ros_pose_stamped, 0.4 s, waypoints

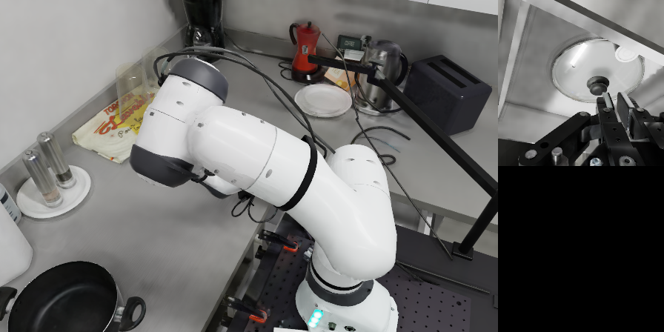R 205 -342 28, -44 -23 -87, 45 -89 1, 12. Camera -7 456 984, 29 -64 -71, -91 -41 0
pose: {position: {x: 0.2053, y: -0.3423, z: 0.0277}, orientation: {x: 0.940, y: 0.221, z: -0.252, w: 0.064}}
gripper: {position: 0.0125}

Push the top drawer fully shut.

pose: {position: {x: 0.2165, y: -0.2961, z: 0.0485}, orientation: {x: 0.944, y: 0.164, z: -0.284, w: 0.035}}
gripper: {position: 0.0130}
